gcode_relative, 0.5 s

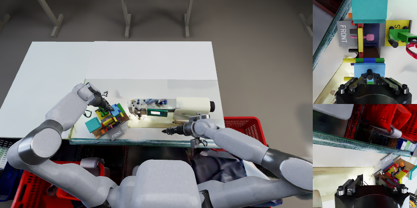R 346 -42 208, 17 62 -77, -31 77 55, 21. L 491 292 188, 15 -21 -97, 82 58 0, 14. Camera 59 -20 1171, 43 3 -90, 2 -100 -2

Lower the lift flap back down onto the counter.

T1 G91 G1 X0.0 Y0.0 Z0.0 A0.0 B0.0 C0.0 S21.4
T2 G91 G1 X-2.0 Y2.7 Z19.6 A4.0 B2.9 C0.2 S0.0
